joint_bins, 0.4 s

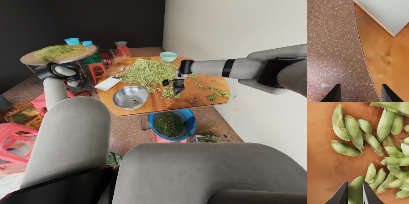R joints -74 29 -74 -84 8 49 -65, 550 -110 54, 2 0 -100, 100 -9 2, 14. L joints -11 36 37 -110 57 89 19, 520 489 128, 60 21 -77, 34 -94 1, 37. Torso joints 513. Base. Camera 63 60 468, 70 0 -72, 0 -100 0

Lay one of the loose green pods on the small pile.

133 130 131 134 108 94 146 32 128 128 128 128 128 128 128 105 128 128 128 128
